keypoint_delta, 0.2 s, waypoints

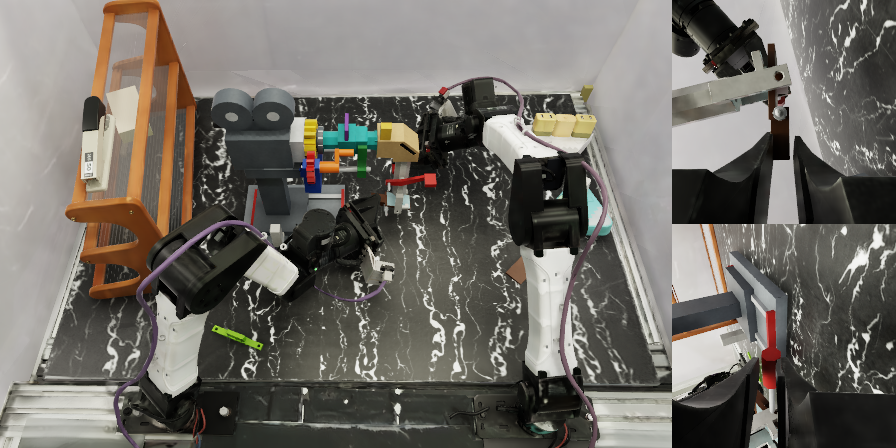R 104 841 664, -86 48 20, 48 88 -3, 13. L 48 836 552, 80 20 57, -23 97 -2, 13. Camera 921, -3 85 52, 100 4 0

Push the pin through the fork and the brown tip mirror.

R500505501506514497493491496 L500500500503488500497513499
